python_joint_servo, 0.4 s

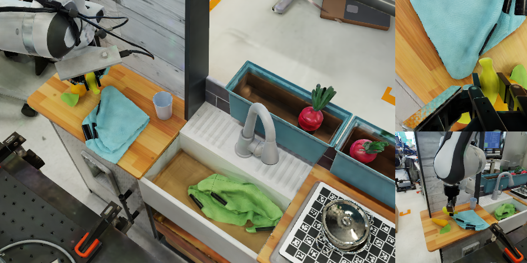R joints 13 52 6 -104 -9 157 -35, 587 200 68, 1 1 -100, -87 50 -1, 24. Camera 235 -401 876, 42 32 -85, 60 -80 0
arm.servo_j([0.224, 0.907, 0.096, -1.816, -0.165, 2.739, -0.613])
arm.gripper.move(0.024)

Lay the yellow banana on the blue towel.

arm.servo_j([0.221, 0.881, 0.101, -1.839, -0.163, 2.723, -0.610])
arm.gripper.move(0.001)
